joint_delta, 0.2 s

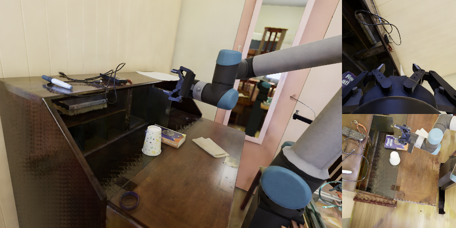R joints -197 -102 124 -22 88 108, 540 -15 309, 97 -26 -1, -7 -30 95, 85. Camera 192 670 433, 39 -86 -33, -87 -46 16

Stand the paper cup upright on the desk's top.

R523493531478523552501
